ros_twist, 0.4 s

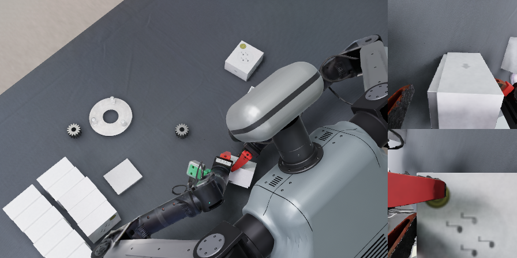R 223 -36 61, 6 81 -58, 31 -57 -76, 88. L 228 7 74, 31 -56 -77, 38 -67 64, 91. Camera -81 399 1390, 32 -28 -90, -66 -75 0

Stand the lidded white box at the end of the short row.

right_twist: {linear: {x: 0.000, y: 0.000, z: 0.000}, angular: {x: 0.00, y: 0.00, z: 0.00}}
right_gripper: {position: 0.046}
left_twist: {linear: {x: -0.001, y: 0.002, z: 0.002}, angular: {x: 0.00, y: 0.00, z: 0.00}}
left_gripper: {position: 0.092}
